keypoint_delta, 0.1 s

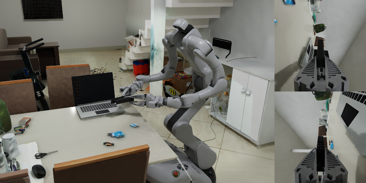R -104 701 1783, -32 -1 -95, -1 100 0, 34. L -44 702 1749, -97 3 24, -2 -100 5, 35. Camera 843, 0 34 94, 100 0 0

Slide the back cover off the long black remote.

R500500500500534500500466500 L490496475504552510504482508
